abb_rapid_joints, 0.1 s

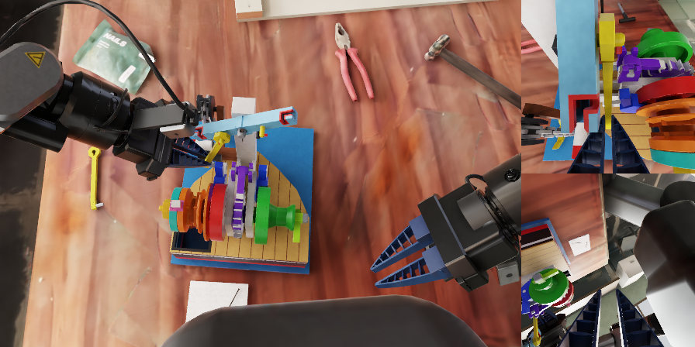R joints -15 -93 8 -120 38 -78 -139, 199 -162 248, -30 74 -61, -88 2 47, 19. L joints -80 60 -80 -76 -35 -61 -3, 414 66 144, -12 -74 -67, -99 16 0, 7. Camera 134 -7 775, 37 -3 -93, -7 -100 0
T_ROB_R: MoveAbsJ [-15.3,-92.9,8.3,-119.7,38.0,-78.5,-139.1], vmax, fine, tool0;
T_ROB_R: g_MoveTo 18.8;
T_ROB_L: MoveAbsJ [-80.1,60.0,-80.0,-75.7,-35.5,-60.5,-2.9], vmax, fine, tool0;
T_ROB_L: g_MoveTo 6.9;

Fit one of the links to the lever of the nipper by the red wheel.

T_ROB_R: g_MoveTo 19.4;
T_ROB_L: MoveAbsJ [-77.7,59.6,-78.8,-75.4,-33.7,-59.9,-0.7], vmax, fine, tool0;
T_ROB_L: g_MoveTo 0.0;
